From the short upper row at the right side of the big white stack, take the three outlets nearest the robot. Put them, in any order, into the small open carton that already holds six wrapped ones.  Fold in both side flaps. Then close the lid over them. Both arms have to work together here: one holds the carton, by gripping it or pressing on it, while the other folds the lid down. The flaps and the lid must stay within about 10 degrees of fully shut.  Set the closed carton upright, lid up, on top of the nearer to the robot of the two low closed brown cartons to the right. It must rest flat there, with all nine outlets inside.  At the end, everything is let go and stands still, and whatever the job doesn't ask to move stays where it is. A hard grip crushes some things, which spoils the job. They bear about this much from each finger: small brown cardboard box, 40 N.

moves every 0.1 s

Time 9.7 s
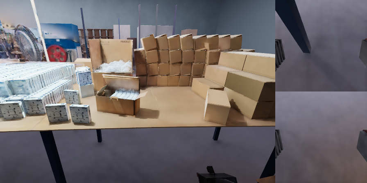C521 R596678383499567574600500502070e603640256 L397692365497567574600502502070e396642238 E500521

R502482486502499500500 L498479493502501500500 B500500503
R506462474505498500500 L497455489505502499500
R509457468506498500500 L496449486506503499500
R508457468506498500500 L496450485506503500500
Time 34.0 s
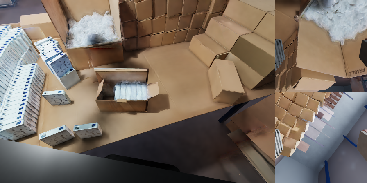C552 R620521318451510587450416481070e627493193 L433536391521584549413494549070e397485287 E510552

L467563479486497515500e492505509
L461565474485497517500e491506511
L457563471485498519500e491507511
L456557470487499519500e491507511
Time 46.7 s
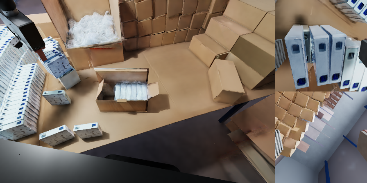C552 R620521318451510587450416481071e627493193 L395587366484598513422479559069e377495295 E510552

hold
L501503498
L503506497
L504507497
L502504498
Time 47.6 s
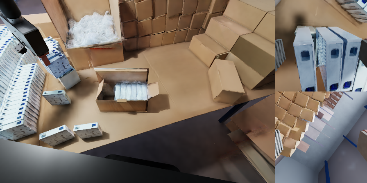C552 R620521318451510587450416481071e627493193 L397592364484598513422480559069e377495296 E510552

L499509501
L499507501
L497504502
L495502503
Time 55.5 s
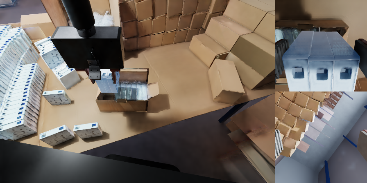C552 R620521318451510587450416481071e627493193 L470580324501600509400500501059e426482266 E510552

L501509500
L500508501502500500490
L500512501
L500508500
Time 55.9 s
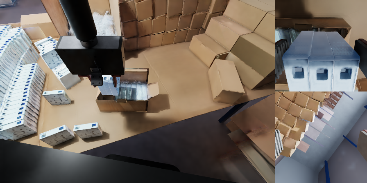C552 R620521318451510587450416481071e627493193 L470585324500599513400500500059e428482265 E510552

L500508501
L500512501
L500509500
L499508501
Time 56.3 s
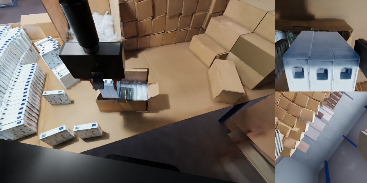C552 R620521318451510587450416481071e627493193 L470589324500599513400500500059e429483266 E510552

L498511501
L493509501
L489504503
L487501503
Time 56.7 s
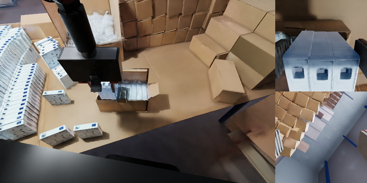C552 R620521318451510587450416481071e627493193 L467593324500599512400500500059e428483268 E510552

L487500503
L491499502
L492500501
L491500502
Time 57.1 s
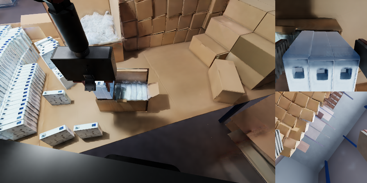C552 R620521318451510587450416481071e627493193 L464593325500599512400500500059e425482268 E510552

L491499502
L491499502
L492499502
L493500502
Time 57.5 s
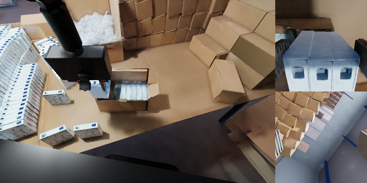C552 R620521318451510587450416481071e627493193 L459593326500599512400500500059e423481268 E510552

L494500502
L496499501
L501500500
L504500501
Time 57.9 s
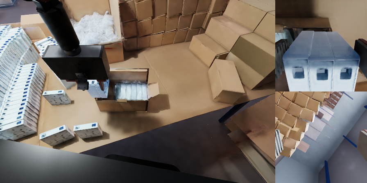C552 R620521318451510587450416481071e627493193 L458593326500599512400500500059e422481268 E510552

L504500501
L504501500
L504501500
L504500500
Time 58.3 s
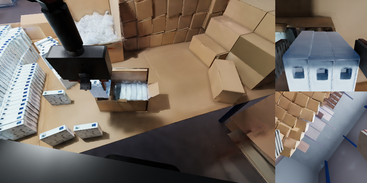C552 R620521318451510587450416481071e627493193 L460593326500599513400500500059e423481269 E510552

L503500500
L502501501
L502502501
L502502500
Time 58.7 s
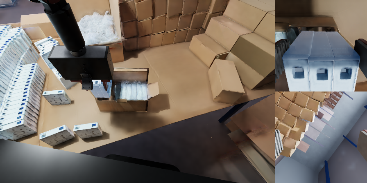C552 R620521318451510587450416481071e627493193 L461593327500599513400500500059e424482269 E510552

L502503500
L503503501
L503502501
L502502501
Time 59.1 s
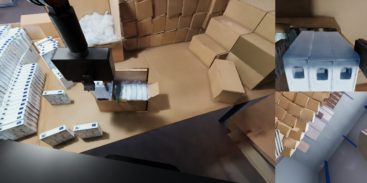C552 R620521318451510587450416481071e627493193 L462595327500599512400500500059e425482270 E510552

L502502501
hold
hold
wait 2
L500501499501500500490
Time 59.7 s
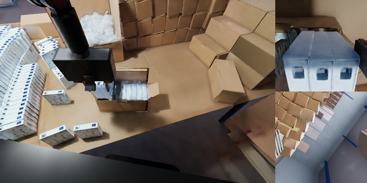C552 R620521318451510587450416481071e627493193 L462595327500599512400500500059e425482270 E510552

L500502499
L500503499502500500490
L501503499
L501502498502499500490
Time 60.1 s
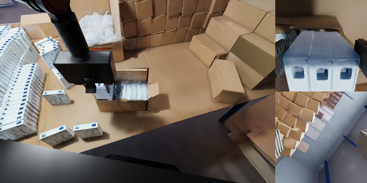C552 R620521318451510587450416481071e627493193 L463596326500599515400500500059e426482269 E510552

hold
L500502500
L500503500501500500490
L500503499
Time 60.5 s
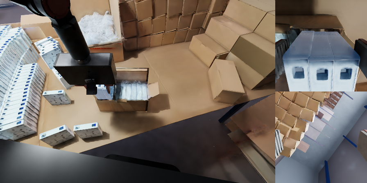C552 R620521318451510587450416481071e627493193 L463597326500599517400500499059e427482268 E510552

L500504499
L500503500501500500490
L500502499
L500502500499500500490
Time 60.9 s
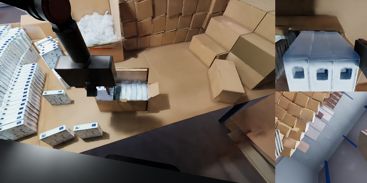C552 R620521318451510587450416481071e627493193 L463599326500598518400500499059e427483268 E510552

L500503500498500500490
L500504500497500500490
L500504500497501500490
L500504500497501500490
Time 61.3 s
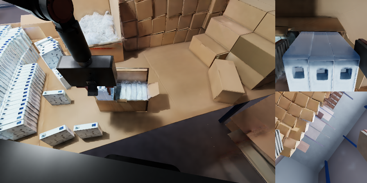C552 R620521318451510587450416481071e627493193 L463600327500599514400501499059e427483271 E510552

L500503500497500500490
L499503500
L499503500498500501490
L500503501497500500490
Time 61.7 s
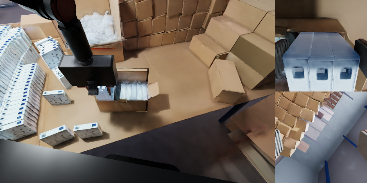C552 R620521318451510587450416481071e627493193 L463601327500599511400500499059e428484274 E510552

L500503501497500500490
L500503501497500500490
L500503501
L500504500497500500490
